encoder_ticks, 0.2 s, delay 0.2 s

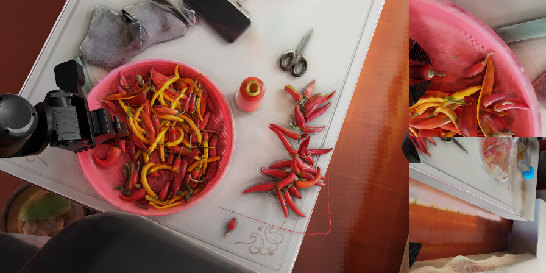R joints 10 -9 -17 -115 9 46 40, 465 -344 198, 77 22 -59, 26 -97 -2, 94. L joints -13 66 -66 -109 128 1 41, 247 253 30, 13 -19 -97, 57 -79 23, 20. Camera 155 2 967, 17 7 -98, 37 -93 0
2156,1943,1851,735,2150,2569,2508,94,1896,2800,1299,808,3506,2059,2518,20

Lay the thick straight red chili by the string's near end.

2156,1943,1851,735,2150,2569,2508,94,1886,2839,1314,658,3510,2036,2626,17
